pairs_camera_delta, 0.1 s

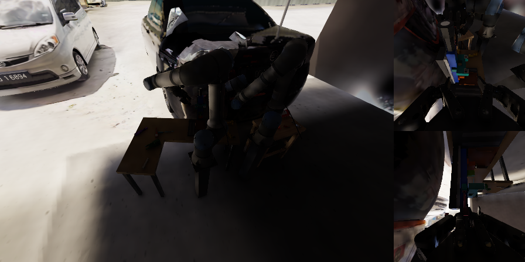R 77 -279 1164, -86 33 39, -3 73 -68, 14. L -53 -238 1158, 72 47 52, 3 72 -69, 72. Camera 1448, 0 -70 -71

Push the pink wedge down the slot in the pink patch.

R: position x=+0 y=+2 z=+2 rotation rx=+0.0 ry=+0.0 rz=-0.1 grip=-14 | L: position x=+0 y=+0 z=+0 rotation rx=+0.1 ry=-0.1 rz=+0.0 grip=+1
